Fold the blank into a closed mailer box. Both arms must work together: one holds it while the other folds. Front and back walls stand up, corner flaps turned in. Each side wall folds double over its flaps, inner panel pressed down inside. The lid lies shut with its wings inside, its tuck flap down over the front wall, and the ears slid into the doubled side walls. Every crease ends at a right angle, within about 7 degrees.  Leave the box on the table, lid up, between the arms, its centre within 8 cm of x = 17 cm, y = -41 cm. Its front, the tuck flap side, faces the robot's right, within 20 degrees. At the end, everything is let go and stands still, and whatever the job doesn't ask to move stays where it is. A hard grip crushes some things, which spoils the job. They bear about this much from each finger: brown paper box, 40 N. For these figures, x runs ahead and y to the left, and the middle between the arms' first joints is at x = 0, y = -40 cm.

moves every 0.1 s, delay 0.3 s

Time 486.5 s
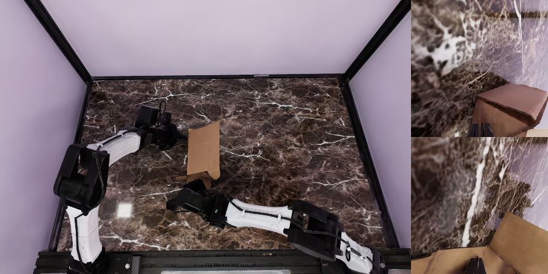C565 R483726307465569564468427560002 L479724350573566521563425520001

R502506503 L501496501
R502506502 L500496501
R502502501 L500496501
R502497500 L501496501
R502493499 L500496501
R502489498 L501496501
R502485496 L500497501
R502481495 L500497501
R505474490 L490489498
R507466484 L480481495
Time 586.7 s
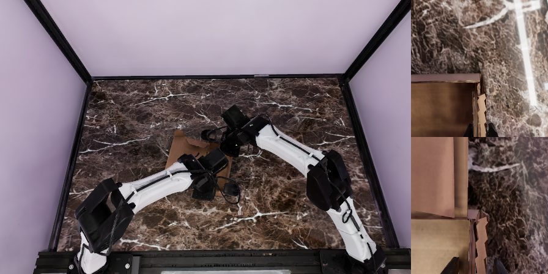C565 R512726341461592508525502597033 L501723298526596493480499402008

R491470503502499505500
R491464504502499505500
R490457504502499505500
R489451505503499506500
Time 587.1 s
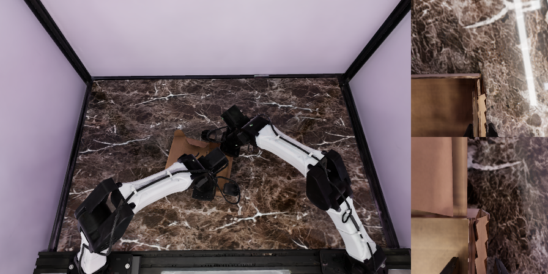C565 R512726341461592508525502597033 L501723298526596493480499402007

R487435506504498507500
R486422506504498509500
R490428502505498511507
R497441495505498513507
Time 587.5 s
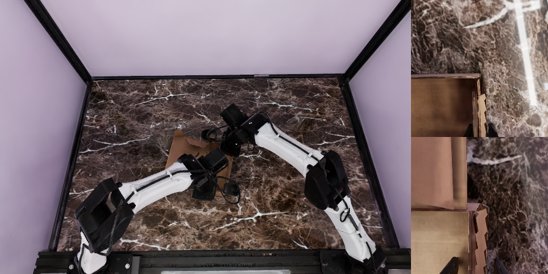C565 R513723341465593507525503597033 L501723298526596493480499402007

R504456489503498514505
R501447494507498518500
R491431505512499525500
R490427505513498526500
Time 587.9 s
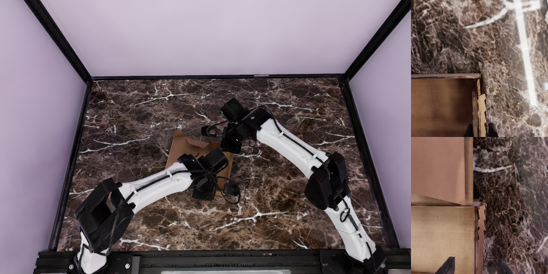C565 R516721337469595502525506597039 L501723298526596493480499402007

R489432503511498527505
R487438502511497528505
R485443502511497529500
R484445501511497529500
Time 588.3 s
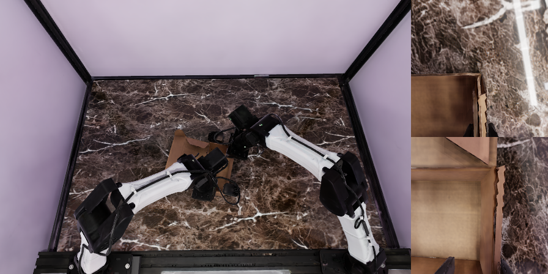C565 R519718335461592507526504596041 L501723297526596493479499402007

R485446499510497528500
R487448497509496527500
R489449495508496526500
R490451493508495526500
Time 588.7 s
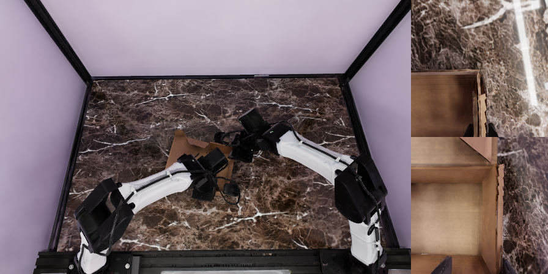C565 R520717334449585512527502596044 L501723297526596493479499402007

R491453491507495525500
R492454490507495525500
R490459489507494524500
R489463488506494524500 L499500502
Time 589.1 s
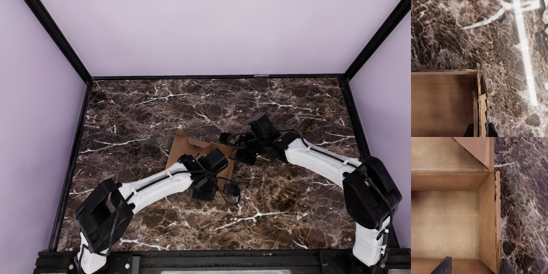C565 R521716333438576517529501596045 L501723297526596493479499402007

R487467486506493523500 L499500502
R487471484505492522500 L499500502
R487471484504492518500 L499500502
R487472485502491514500
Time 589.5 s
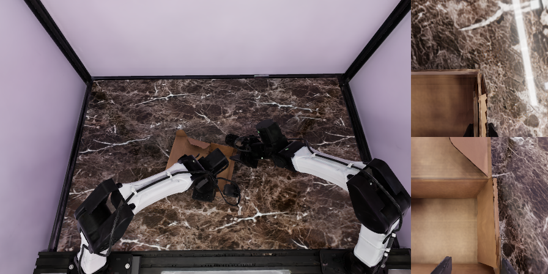C565 R522715333428566523531500595045 L502723297526596493478499402007

R487472485501491510500
R488473484501490509500
R488473484501490509500
R488473484500490509500
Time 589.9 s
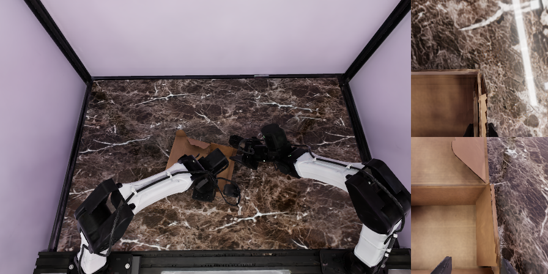C565 R521715333424559526532500595045 L502723297526596493479499402007

R488473485500491509500
R488474485500491508500
R488475485500491508500
R488478487500491508500
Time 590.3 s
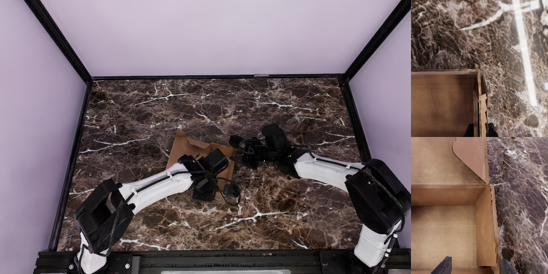C565 R521715333423559526532499595045 L502723297526596493479498402007

R489482488499492507500 L500500503
R489486489499492506500 L500500503
R490487490499493506500 L500500503
R490489491500493505500 L501500504
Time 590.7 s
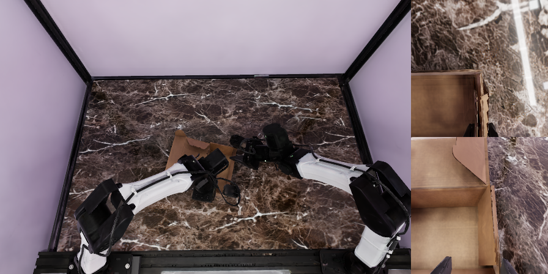C565 R521712332422558525530500595045 L501723296525596492479498402008

R491490492500494505500 L501500504
R492491492500494504500 L502500504
R492492493499495504500 L502500504
R492492493500495504500 L501500504
